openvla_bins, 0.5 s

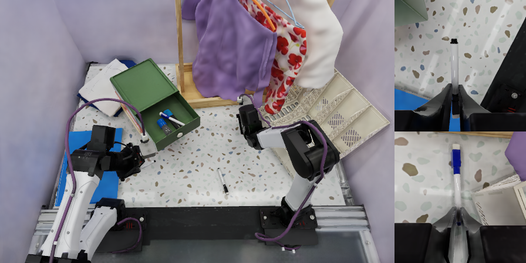R 219 -37 1105, 8 -41 91, 97 -17 -16, 8. L -199 124 860, 55 13 83, 43 81 -41, 10. Camera 973, 1 -48 -88

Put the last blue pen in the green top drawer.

129 121 102 128 128 128 0 129 127 127 127 129 128 0
